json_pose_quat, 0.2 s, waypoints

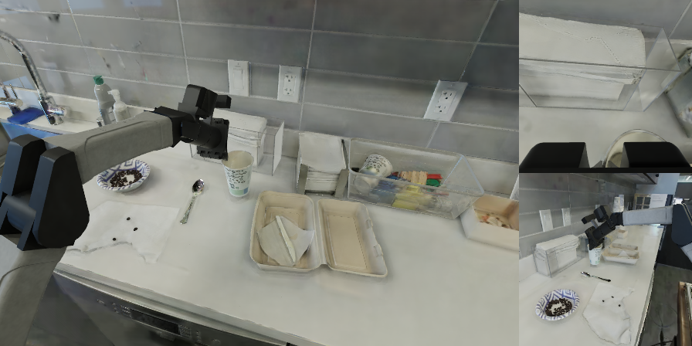R 614 -89 128, 79 -7 -61, 0 -99 11, 5. Camera 53 -374 564, 75 24 -62, 32 -95 2
{"arm": {"position": [0.614, -0.089, 0.128], "rotation": [0.050, 0.897, 0.026, 0.439], "gripper": 0.005}}

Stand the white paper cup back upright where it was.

{"arm": {"position": [0.616, -0.088, 0.136], "rotation": [0.048, 0.889, 0.029, 0.455], "gripper": 0.003}}
